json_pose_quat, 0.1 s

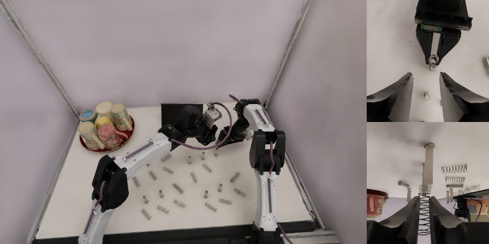R 420 -227 84, -11 44 -89, -95 -32 -4, 14. L 410 -178 175, 38 -78 -49, -90 -44 1, 36. Camera -105 -46 859, 66 -1 -75, -5 -100 -3
{"right": {"position": [0.420, -0.227, 0.084], "rotation": [0.152, -0.792, 0.563, 0.180], "gripper": 0.014}, "left": {"position": [0.410, -0.178, 0.175], "rotation": [0.269, 0.734, -0.454, 0.428], "gripper": 0.036}}

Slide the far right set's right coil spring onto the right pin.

{"right": {"position": [0.417, -0.224, 0.094], "rotation": [0.152, -0.769, 0.585, 0.209], "gripper": 0.000}, "left": {"position": [0.407, -0.194, 0.167], "rotation": [0.280, 0.721, -0.482, 0.412], "gripper": 0.037}}
